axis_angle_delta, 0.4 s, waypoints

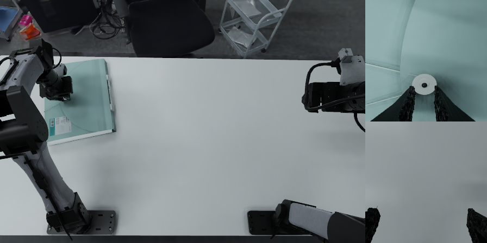R 274 -353 310, 47 0 -88, -1 -100 0, 94. L 428 439 54, 9 8 -99, 24 -97 -5, 23. Camera -33 15 809, 44 -2 -90, 0 -100 2

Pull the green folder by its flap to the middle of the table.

left position: -4.8 -11.9 0.3; rotation: 0.03 0.06 -1.00 6.0; gripper: 0.0
